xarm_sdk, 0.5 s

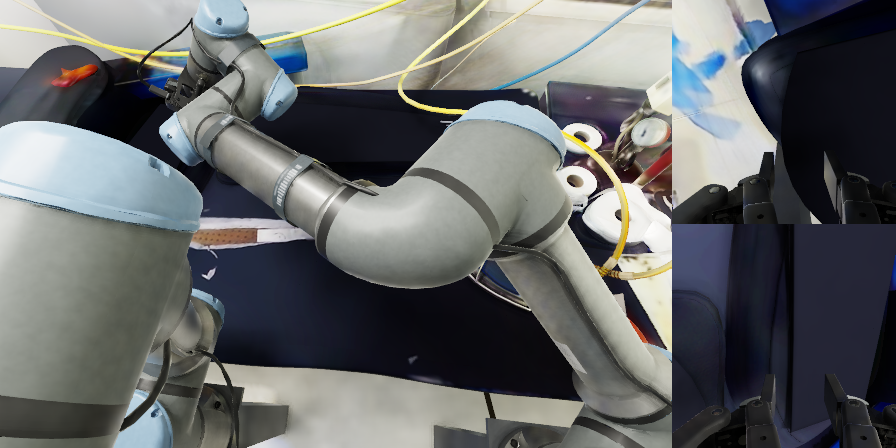R 599 413 149, 4 53 -85, 7 85 53, 36. L 152 634 168, 0 0 -100, 91 -41 0, 36. Camera 72 1 758, 44 10 -89, 11 -99 -6
right.set_servo_cartesian([598.7, 412.5, 148.6, 148.2, -0.1, 175.3])
right.set_gripper_position(345)
left.set_servo_cartesian([152.2, 633.6, 167.8, -180.0, 0.1, 65.8])
left.set_gripper_position(348)

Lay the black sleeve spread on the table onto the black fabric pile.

right.set_servo_cartesian([554.0, 327.6, 218.2, 148.2, -0.2, 175.3])
right.set_gripper_position(850)
left.set_servo_cartesian([161.0, 618.1, 243.3, -180.0, -0.3, 65.8])
left.set_gripper_position(848)
